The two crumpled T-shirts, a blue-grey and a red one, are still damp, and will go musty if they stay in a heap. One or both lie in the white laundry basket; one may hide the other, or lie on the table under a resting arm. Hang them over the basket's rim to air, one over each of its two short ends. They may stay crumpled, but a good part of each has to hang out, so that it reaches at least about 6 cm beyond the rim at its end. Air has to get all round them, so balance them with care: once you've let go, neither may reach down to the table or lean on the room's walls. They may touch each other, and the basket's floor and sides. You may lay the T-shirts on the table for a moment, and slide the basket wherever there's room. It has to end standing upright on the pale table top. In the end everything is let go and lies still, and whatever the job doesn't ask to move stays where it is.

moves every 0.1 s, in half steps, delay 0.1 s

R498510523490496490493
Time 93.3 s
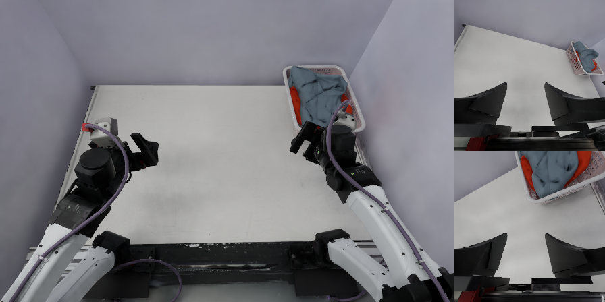C559 R563666362503551586593529479087 L440652352512525596595469496088

R499518546479494478493
R498520568472490470488
R502514580470488463493
R503504578474488461488
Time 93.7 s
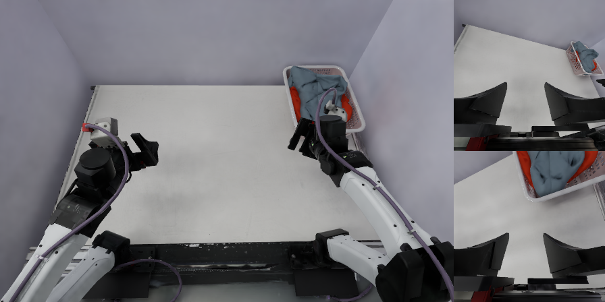C559 R562674370506565576596516479075 L440652352512525596595469496088

R505494575478486459493
R507496576476486458488
R509506573471486457493
R511512570468488455488
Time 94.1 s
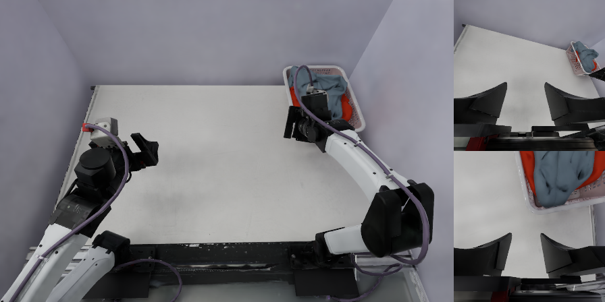C559 R561676382512574566599497485062 L440652352512525596595469496088

R511512567468488455492
R511510560469488458488
R514506549471490462493
R516502536476490465495
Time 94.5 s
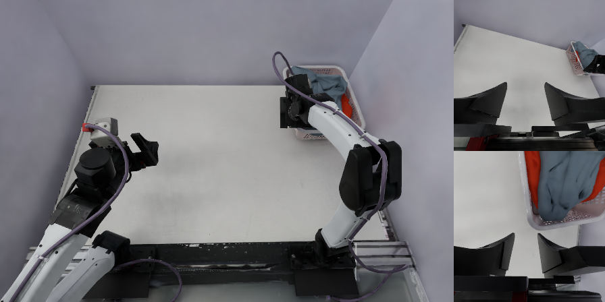C559 R561680394521581555598479493049 L440652352512525596595469496088

R516494519483494473500
R513494512485494477493
R512492514488496479493
R510490520490496480495
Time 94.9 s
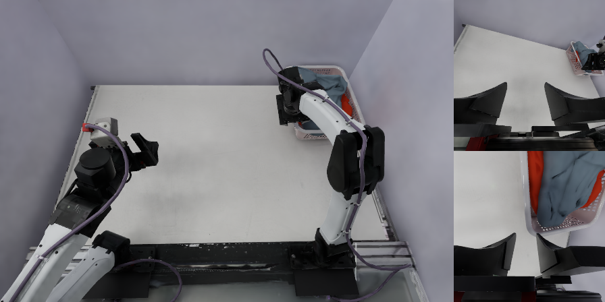C559 R562682398527583549595469499043 L440652352512525596595469496088

R509494519490496480500
R508494516490496483500
R508492516490496483500
R508490516492496484500
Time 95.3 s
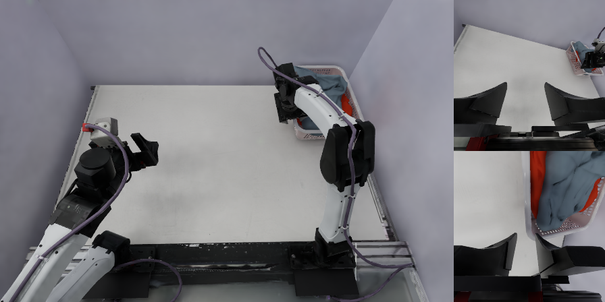C559 R562683401530584545594465503042 L440652352512525596595469496088

R509488511494498484500
R509488504495498487500
R507488500498500489500
R507486500500500490500
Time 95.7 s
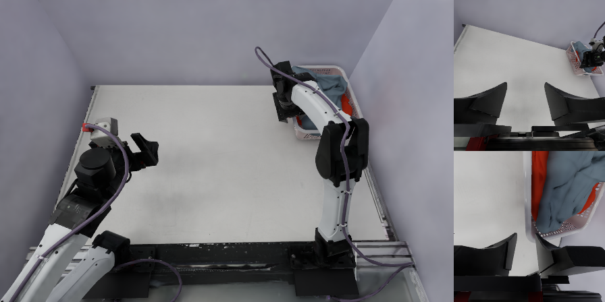C559 R562684401532584543593462504042 L440652352512525596595469496088

R508484503501500491500
R506486505500500493500
R506486505502500494500
R503492502
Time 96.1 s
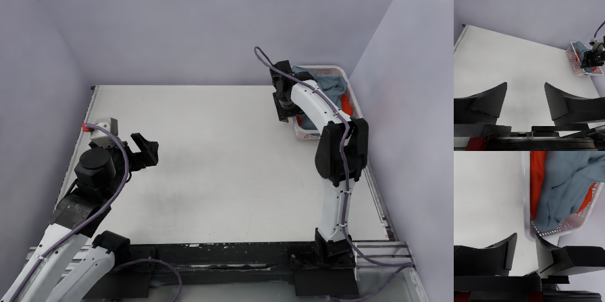C559 R562682402535583544592460504042 L440652352512525596595469496088

hold
hold
hold
hold
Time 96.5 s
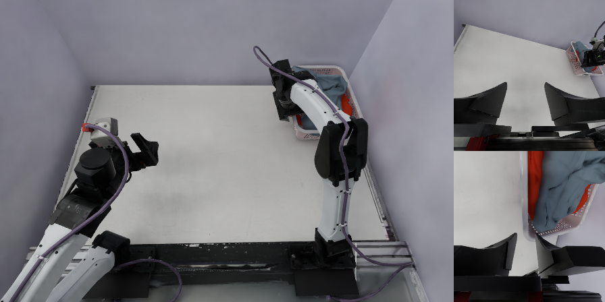C559 R563682402536583544591459504042 L440652352512525596595469496088

hold
R506520509
R514538518
R514538518
R512548521499500502494
R516550522499500502494
R520550524500500503495
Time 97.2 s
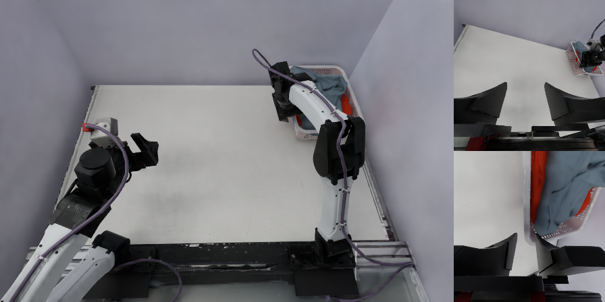C559 R563686404536583544591458505037 L440652352512525596595469496088

R516540519
R511536515
R508532516
R507534515
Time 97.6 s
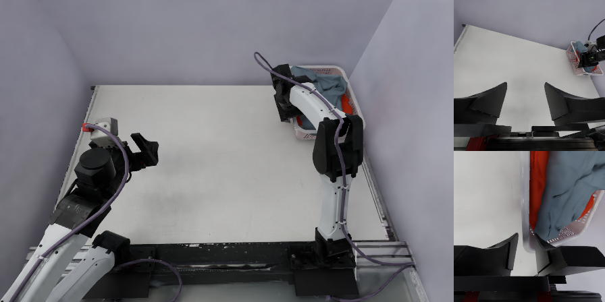C559 R565689407536582544590457505037 L440652352512525596595469496088

R509538511
R510540510
R510538510
R507534510
